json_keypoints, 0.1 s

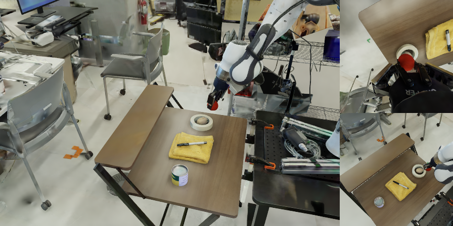R 562 -179 107, 26 2 -97, 32 94 10, 44. Camera 393 1059 882, 25 -80 -55, -95 -30 0
{"arm": {"points": [530.7, -181.2, 222.5, 552.0, -209.5, 103.5, 572.2, -149.2, 109.9]}}

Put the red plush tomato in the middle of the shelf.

{"arm": {"points": [588.4, -122.6, 268.2, 612.4, -131.4, 150.3, 620.4, -109.0, 152.7]}}
